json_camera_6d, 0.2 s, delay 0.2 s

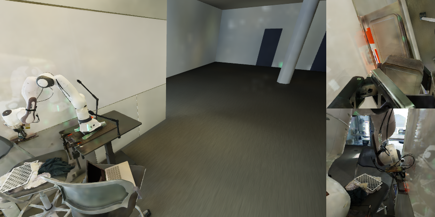R -1398 279 1526, -18 71 68, 50 66 -56, 57. Camera 1074, 0 -90 -43
{"arm": {"position": [-1.398, 0.279, 1.526], "rotation": [0.846, -0.235, 0.479, 0.500, 0.660, -0.560], "gripper": 0.057}}

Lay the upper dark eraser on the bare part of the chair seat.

{"arm": {"position": [-1.385, 0.237, 1.507], "rotation": [0.845, -0.227, 0.484, 0.498, 0.662, -0.560], "gripper": 0.017}}
